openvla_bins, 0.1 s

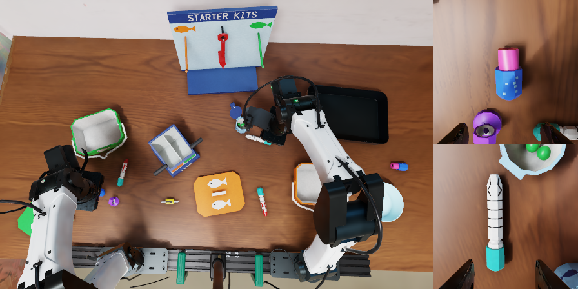R 158 -37 834, -17 18 97, 30 -93 22, 35. L -364 140 783, -17 23 96, 13 -96 25, 45. Camera 874, 0 -25 -97

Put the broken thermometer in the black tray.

127 130 132 126 129 128 92 128 128 128 128 128 128 121
